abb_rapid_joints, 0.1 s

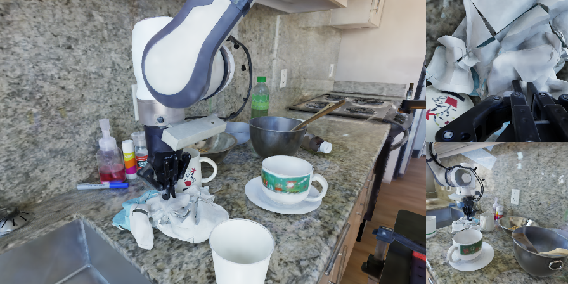R joints 6 27 9 -115 -7 142 16, 583 151 55, 0 0 -100, -4 100 0, 10. Camera 212 439 342, 61 -72 -33, -76 -64 -1
MoveAbsJ [6.1,27.2,8.5,-115.4,-6.9,142.0,16.3], vmax, fine, tool0;
g_MoveTo 9.6;

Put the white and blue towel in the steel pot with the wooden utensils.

MoveAbsJ [5.8,27.0,8.7,-115.5,-6.5,142.4,15.9], vmax, fine, tool0;
g_MoveTo 0.0;
